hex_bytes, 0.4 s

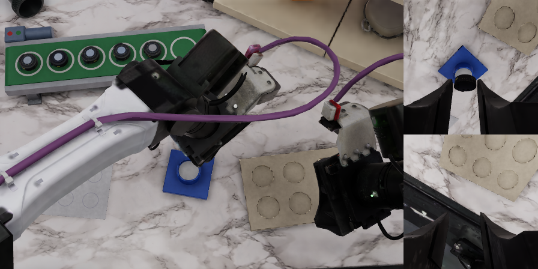R 197 732 160, -41 89 21, 84 28 47, 43. L 14 748 264, 37 91 18, 58 -7 -81, 29. Camera 853, 1 94 35, 100 -1 0

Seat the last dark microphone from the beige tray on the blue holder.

7828137E767F7AC7117DB7E57DA8798A25EE74BFFF
